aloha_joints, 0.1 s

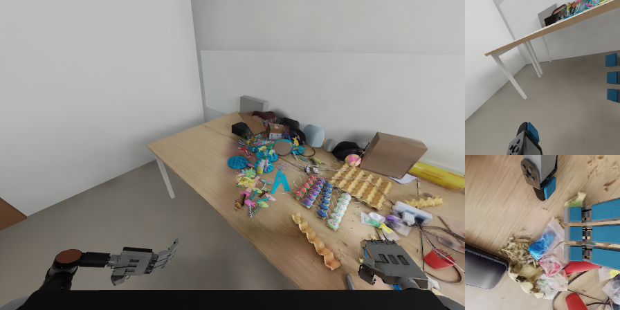R joints 67 -64 54 101 -80 -56 -94, 328 -539 19, -25 -22 -94, -66 75 0, 30, tips -99 -66 136, -96 -107 133, -72 -125 130, -45 -140 127. L joints -80 -76 -121 74 -68 -101 8, 457 433 -93, 88 28 -38, 28 -96 -5, 144, tips -104 36 147, -157 205 127, -127 221 126, -94 234 127. Torso joints 505. Base. Camera 123 1 729, 81 0 -58, 0 -100 0
[-1.394, -1.327, -2.117, 1.289, -1.186, -1.755, 0.140, 1.00, -0.104, 0.036, 0.147, -0.157, 0.205, 0.127, -0.127, 0.221, 0.126, -0.094, 0.234, 0.127, 1.167, -1.111, 0.947, 1.756, -1.390, -0.975, -1.635, 0.21, -0.099, -0.066, 0.136, -0.096, -0.107, 0.133, -0.072, -0.125, 0.130, -0.045, -0.140, 0.127, 0.505, 0.000, 0.000, 0.000]

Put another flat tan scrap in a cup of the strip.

[-1.394, -1.327, -2.117, 1.289, -1.186, -1.755, 0.140, 1.00, -0.104, 0.036, 0.147, -0.157, 0.205, 0.127, -0.127, 0.221, 0.126, -0.095, 0.235, 0.127, 1.177, -1.169, 0.957, 1.756, -1.397, -0.960, -1.690, 0.23, -0.099, -0.066, 0.136, -0.096, -0.107, 0.133, -0.071, -0.124, 0.130, -0.045, -0.139, 0.126, 0.505, 0.000, 0.000, 0.000]
